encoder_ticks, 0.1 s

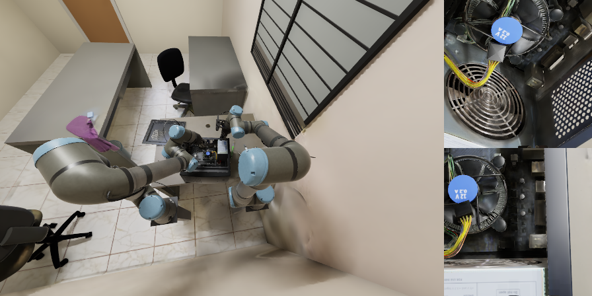R joints 89 -87 121 -124 -76 -83, 458 -122 214, 3 26 -97, 99 -15 0, 18. L joints 43 -90 135 -168 -99 -168, 415 9 244, 26 -47 -84, 88 48 1, 5. Camera -110 5 1075, 48 -12 -87, -13 -99 6
3058,1058,3420,633,1180,1102,18,2541,1022,3582,142,927,141,5

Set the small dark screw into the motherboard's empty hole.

3059,1058,3420,633,1180,1102,18,2530,1054,3577,113,932,133,0
